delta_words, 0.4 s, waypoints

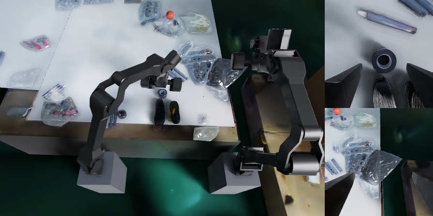R 337 570 533, 1 66 75, 100 0 0, 86. L -7 786 550, 3 97 25, 99 1 -14, 67. Camera 851, -1 87 49, 100 1 0

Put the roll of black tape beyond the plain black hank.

R right 0 L left 18 up 66 near 40 tipaway 7 tipright 1 open 19
